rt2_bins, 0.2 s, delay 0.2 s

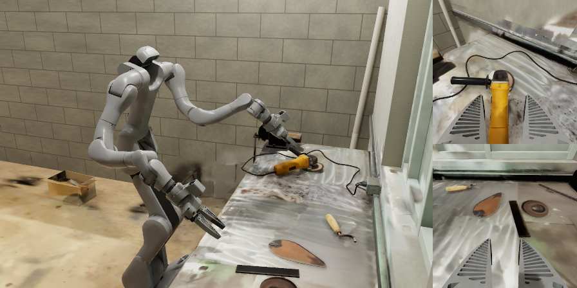R 549 -500 109, 76 7 -64, 9 -100 -1, 57. L 689 350 178, 53 47 -70, 66 -75 0, 84. Camera 956 -1673 911, -32 88 -34, 94 34 0

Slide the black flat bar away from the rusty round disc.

0 136 118 123 129 131 130 131 128 128 128 128 128 128 72
